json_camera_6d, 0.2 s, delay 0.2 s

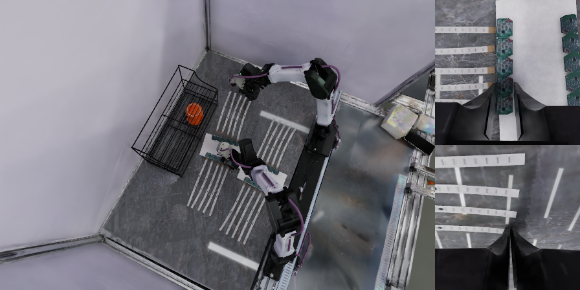R 173 -252 1265, -30 21 93, 31 -90 30, 0. L 38 76 1150, -71 -6 70, 36 -88 30, 23. Camera 1142, 1 -31 -95
{"right": {"position": [0.173, -0.252, 1.265], "rotation": [-0.901, -0.381, -0.206, 0.312, -0.901, 0.302], "gripper": 0.000}, "left": {"position": [0.038, 0.076, 1.150], "rotation": [-0.599, -0.468, -0.649, 0.363, -0.882, 0.301], "gripper": 0.023}}

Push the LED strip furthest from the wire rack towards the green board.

{"right": {"position": [0.171, -0.269, 1.260], "rotation": [-0.907, -0.376, -0.190, 0.311, -0.901, 0.302], "gripper": 0.000}, "left": {"position": [0.040, 0.075, 1.149], "rotation": [-0.602, -0.467, -0.648, 0.365, -0.882, 0.297], "gripper": 0.000}}
